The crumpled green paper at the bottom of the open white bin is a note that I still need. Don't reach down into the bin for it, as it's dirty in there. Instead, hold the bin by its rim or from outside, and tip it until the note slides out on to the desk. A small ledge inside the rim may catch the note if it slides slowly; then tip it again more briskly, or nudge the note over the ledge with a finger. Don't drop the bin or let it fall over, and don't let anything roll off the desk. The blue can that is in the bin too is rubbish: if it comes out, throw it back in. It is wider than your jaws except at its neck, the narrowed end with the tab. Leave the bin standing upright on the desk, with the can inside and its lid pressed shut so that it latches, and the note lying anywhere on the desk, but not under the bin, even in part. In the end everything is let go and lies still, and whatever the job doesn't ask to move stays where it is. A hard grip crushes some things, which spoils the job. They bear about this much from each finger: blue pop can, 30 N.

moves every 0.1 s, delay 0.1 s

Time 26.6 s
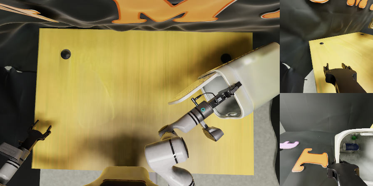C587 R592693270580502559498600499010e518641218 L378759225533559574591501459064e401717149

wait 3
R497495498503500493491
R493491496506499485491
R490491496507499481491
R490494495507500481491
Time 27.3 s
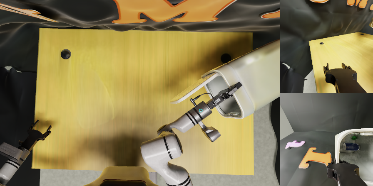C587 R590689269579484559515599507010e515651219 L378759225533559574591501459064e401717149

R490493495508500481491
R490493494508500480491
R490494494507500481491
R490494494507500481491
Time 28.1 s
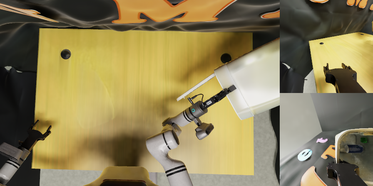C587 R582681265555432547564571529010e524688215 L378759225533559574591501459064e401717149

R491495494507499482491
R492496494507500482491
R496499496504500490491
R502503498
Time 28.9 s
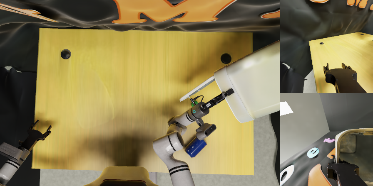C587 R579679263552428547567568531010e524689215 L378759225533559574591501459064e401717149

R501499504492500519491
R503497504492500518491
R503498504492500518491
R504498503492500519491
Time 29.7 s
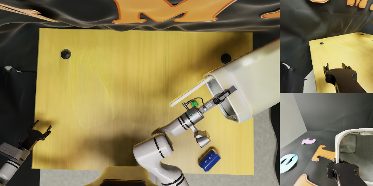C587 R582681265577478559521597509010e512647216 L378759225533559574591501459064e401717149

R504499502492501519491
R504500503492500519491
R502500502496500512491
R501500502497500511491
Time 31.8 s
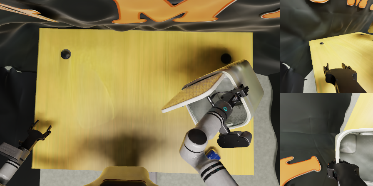C587 R587682266565557551448582476010e554603188 L378759225533559574591501459064e401717149

R495499505
R498499502
R498500501
hold
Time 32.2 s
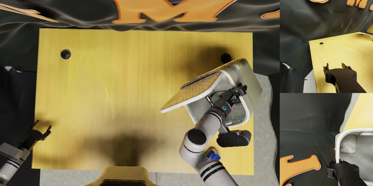C587 R586682267564556552448582476010e554603188 L378759225533559574591501459064e401717149

hold
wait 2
R498500502e500500501
R493499506500499501491e499502504
R486499511500498501491e498503507
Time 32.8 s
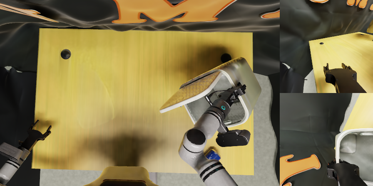C587 R584682268563557553448582475010e553604189 L378759225533559574591501459064e401717149

R478501514500498502490e496505512
R470504517499497503491e496507516
R464507518498497505490e496510518
R459511516496497507491e496512520
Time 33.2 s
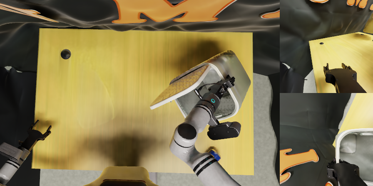C587 R571682276557560556446579472010e552607194 L378759225533559574591501459064e401717149

R454515513495497509491e496514522
R450519510494497511490e497517523
R448523505492497513491e498519524
R447526499490498515491e499521523
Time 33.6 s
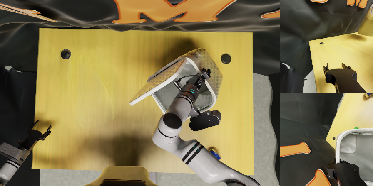C587 R549688281544572555436567462010e551613203 L378759225533559574591501459064e401717149

R447527494488499517491e499523523
R447527490487499518491e500524522
R450525486486499519491e502525520
R453522483485499520491e503525517
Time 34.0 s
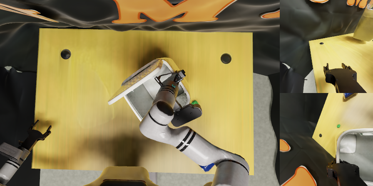C587 R527697278522588542424542451010e551622211 L378759225533559574591501459064e401717149

R457518482485500519491e503524515
R462515481486500518491e503522513
R467512482487500517490e504520510
R473508485489500514490e503516508
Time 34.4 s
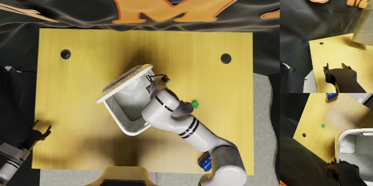C587 R512702271499597524417513445010e551630216 L378759225533559574591501459064e401717149

R480504489492500511490e502512505
R486502492495500507490e502507503
R493501496498500504490e502503501
R495500497
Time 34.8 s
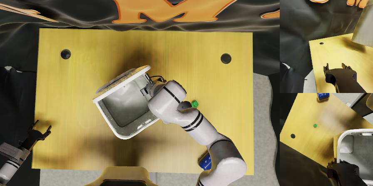C587 R507704268490598518417502445011e552634218 L378759225533559574591501459064e401717149

R496499498
R496498499
R496499499
R495499499
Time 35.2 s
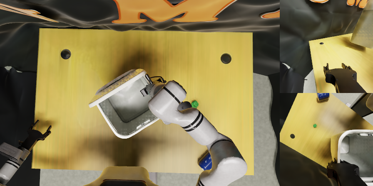C587 R507704268490598518417501445012e552634218 L378759225533559574591501459064e401717149

R497499499
R498499500
hold
hold
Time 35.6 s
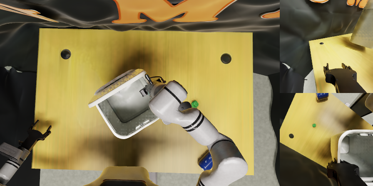C587 R506704268489598518417500445012e553634218 L378759225533559574591501459064e401717149

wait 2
R499506500
R499512500
R501516499
R503514499
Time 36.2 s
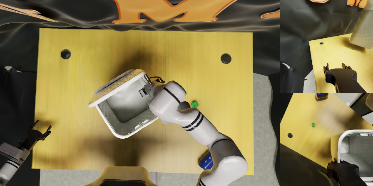C587 R505707268488598518417500444012e553636218 L378759225533559574591501459064e401717149

R502514500
R501515500
R501517500
R502514500
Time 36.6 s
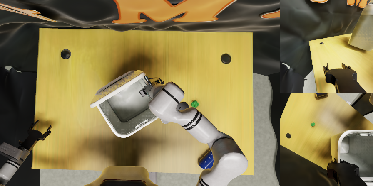C587 R505712268488598518417500444012e555638219 L378759225533559574591501459064e401717149

R502514500
R501515500
R501516499
R501513499
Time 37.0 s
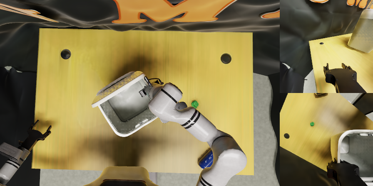C587 R505717268488598518417500444012e555640220 L378759225533559574591501459064e401717149

R502511500
R501510500
R502508499
R503508497
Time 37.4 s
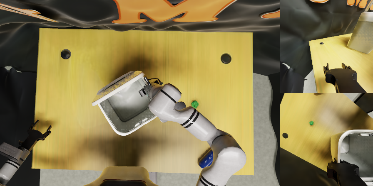C587 R505719269487597519417500445012e556642220 L378759225533559574591501459064e401717149

R504508496498500498490
R504508495497500498490
R504508494497500498540
R504507493497500498540
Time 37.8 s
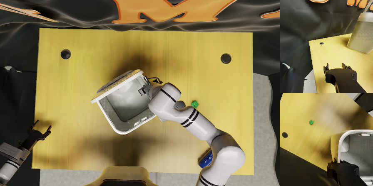C587 R505720269487597518417499445018e556642220 L378759225533559574591501459064e401717149

R504505496499500498540
R504504498500500498526
R503503499500500499513
R502501500500500500505
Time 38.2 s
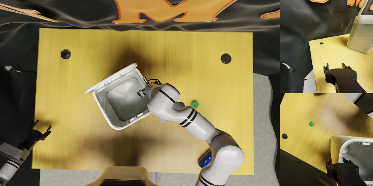C587 R505722268488598517417500445063e555642220 L378759225533559574591501459064e401717149

hold
hold
hold
R501494500
R501488500
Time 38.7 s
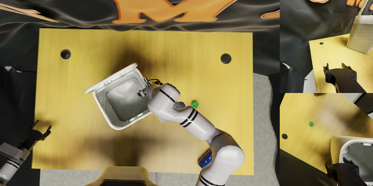C587 R506721268488598517417500445063e556642220 L378759225533559574591501459064e401717149

R499484500
R499486500
R499487500
R500486500
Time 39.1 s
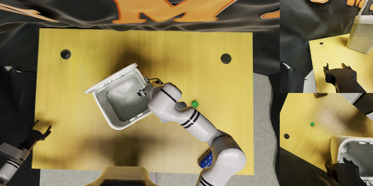C587 R506716268488598517417500445063e555640220 L378759225533559574591501459064e401717149

R499484500
R500487500
R499487499
R500485499
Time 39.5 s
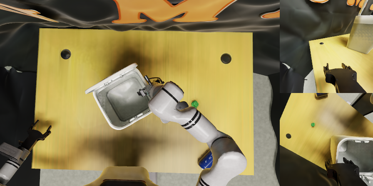C587 R506711268489598517417500445063e554637219 L378759225533559574591501459064e401717149

R499484500
R500487500
R499493499
R499497499
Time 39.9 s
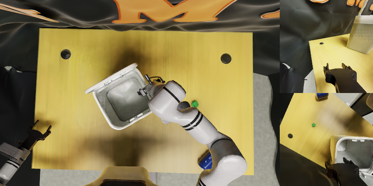C587 R506706268488598517417500445063e553635219 L378759225533559574591501459064e401717149

hold
hold
R501499499500498500500e500499500
R505497499502493499500e506497497
R510495499505486497500e514495494
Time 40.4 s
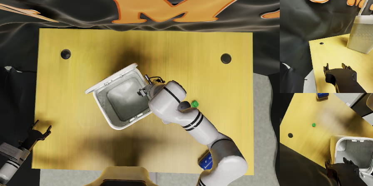C587 R506705268488598518420501440063e555635217 L378759225533559574591501459064e401717149

R516494499507480496500e521493490
R521493497509476494500e527492486
R525494492510473492500e531490482
R527496488510470491500e533489478
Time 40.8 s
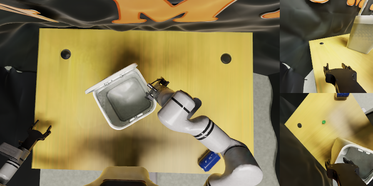C587 R513703265489596525447516417063e564631212 L378759225533559574591501459064e401717149

R529498484510469489500e533489474
R530502479509469488500e530489472
R528504476507470487500e527489471
R527506473505473487500e523490471
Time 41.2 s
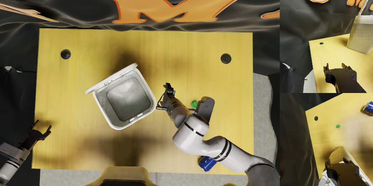C587 R524704257492594533495532405063e575627202 L378759225533559574591501459064e401717149

R524508473504476489500e519491473
R520508476503480490500e515493475
R515506481501485492500e510494482
R509503488501491496500e506497488
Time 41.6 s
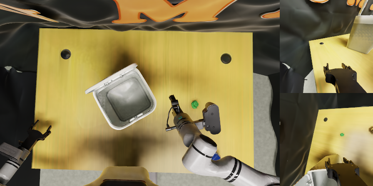C587 R532707247495594534529534411063e581624194 L378759225533559574591501459064e401717149

R505502495e503499494
R502501499
hold
hold
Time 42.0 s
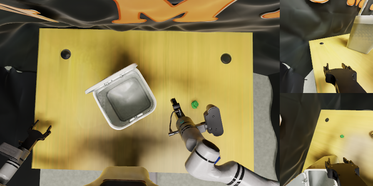C587 R533707246495594535532534412063e583624191 L378759225533559574591501459064e401717149

hold
R506506499499500498500e500501501
R521524495496499496500e504505500
R540547485491496493500e509510498
R558567469486495491500e514514495
R567577448482493490500e516517492
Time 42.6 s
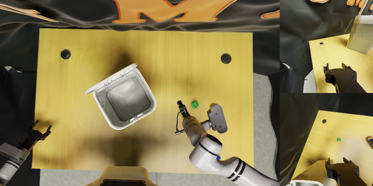C587 R548724240503597524540521411063e586627190 L378759225533559574591501459064e401717149

R568580424478491492500e518518489
R559574403476489496500e518518486
R545563388476489500500e517517483
R529547385477490504500e514515483
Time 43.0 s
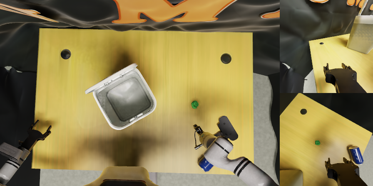C587 R573755203509599493555489417063e592634185 L378759225533559574591501459064e401717149

R515530395480491506500e511512484
R504516417485494506500e508508487
R499507449491497505500e505505492
R499502481497499502500e502502496
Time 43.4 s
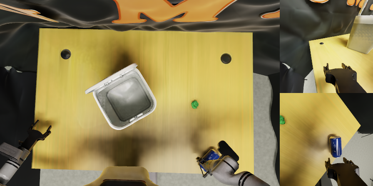C587 R577763168503596471565476428063e596638180 L378759225533559574591501459064e401717149

R500501498
hold
hold
hold
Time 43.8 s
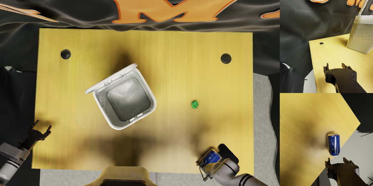C587 R577763168503596471565476428063e597639180 L378759225533559574591501459064e401717149

R501506498499499500500
R502511496499497500500
R500509496
R500509497500498501500
R501512497500497500500
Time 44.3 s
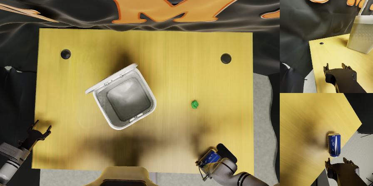C587 R578767167504596471567476430063e597642181 L378759225533559574591501459064e401717149

R501509496
R500509497
R502512497
R501511497
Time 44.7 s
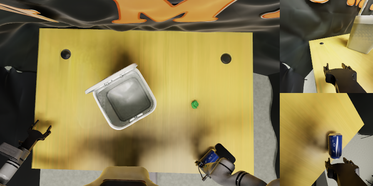C587 R579771166505595471568475431063e598646182 L378759225533559574591501459064e401717149

R500510497
R501510498
R500510498
R500508498
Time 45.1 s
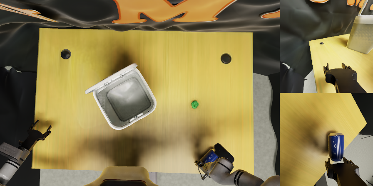C587 R579775165505595471568475431063e599650182 L378759225533559574591501459064e401717149

R500507498
R501507498
R500505499
R500504499
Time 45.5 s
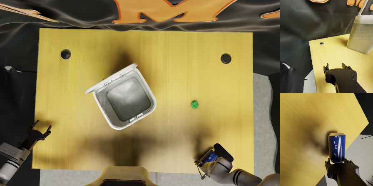C587 R579777164505595470568475431063e599652182 L378759225533559574591501459064e401717149

R500504499
R500502499500500501494
R499501499500500501494
R501500499500501500488
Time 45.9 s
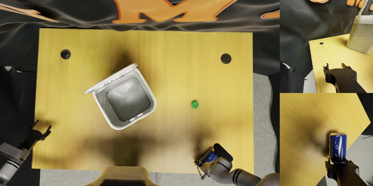C587 R579778164504595471569476432059e599653182 L378759225533559574591501459064e401717149

R501500500500501499488
R501500500500500499488
R500500500500499500494
R498500500500500501494
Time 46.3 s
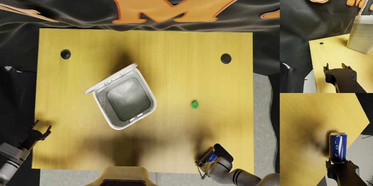C587 R580778164505595470568475431058e599653182 L378759225533559574591501459064e401717149

R499500500500501500494
R501500500500500500504
R501499500
R500498500
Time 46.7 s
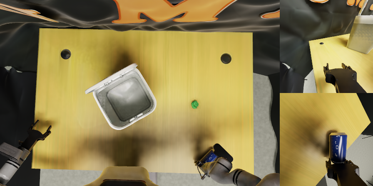C587 R579778164504595470569476432058e599652182 L378759225533559574591501459064e401717149

R501493501
R500489501
R501487503
R501487504
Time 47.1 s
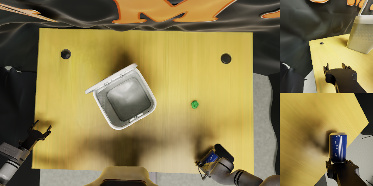C587 R579775165504595470569476431058e599649182 L378759225533559574591501459064e401717149

R501492503
R500497502
hold
hold
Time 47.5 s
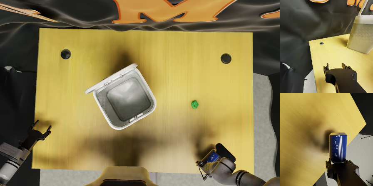C587 R579773166504595470569476431058e598647182 L378759225533559574591501459064e401717149

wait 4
R501499507501499499500e499499501
R503497528504494499500e497497506
R502492557508488499500e494494511
R499483583511483498500e491490516
R490471599513478499500e488487519
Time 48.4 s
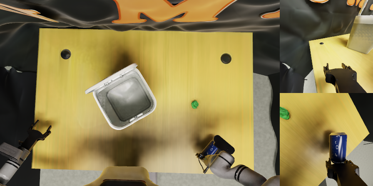C587 R580769186510598481579481441058e596644186 L378759225533559574591501459064e401717149

R475458606515475500500e485484520
R459443603515473501500e482481520
R445430592514470502500e480479519
R433422575513469504500e479478516
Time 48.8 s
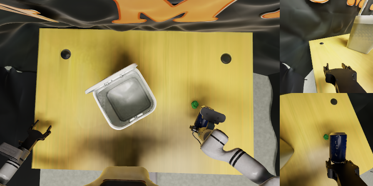C587 R564747228510599506596491475058e589637193 L378759225533559574591501459064e401717149

R427419553511468504500e478477513
R428420532509468503500e479478510
R433427514508469503500e481480507
R444440500506472502500e484484504
